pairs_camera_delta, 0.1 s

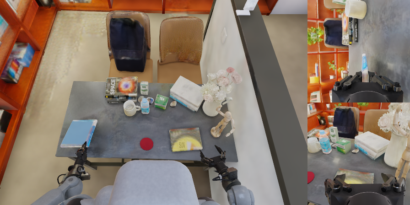R 294 249 1062, -22 -47 86, 96 -25 12, 89. L -410 249 1177, -2 -60 80, 2 80 60, 15. Camera 1296, 0 -45 -89

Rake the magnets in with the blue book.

L: position x=+23 y=+24 z=+12 rotation rx=+4.5 ry=+0.1 rz=+0.0 grip=-15
